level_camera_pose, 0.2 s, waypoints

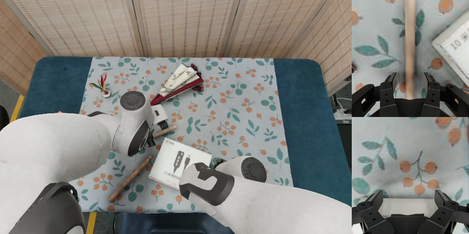R 126 839 98, -17 98 5, -33 -1 -94, 85. L -123 836 270, 0 100 0, 44 0 -90, 45. Camera 864, -1 92 40, 100 1 0
R532710275483598505467499406085 L469709318500600500544500410045

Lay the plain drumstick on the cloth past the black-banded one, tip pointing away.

L470711318500600500545500410045
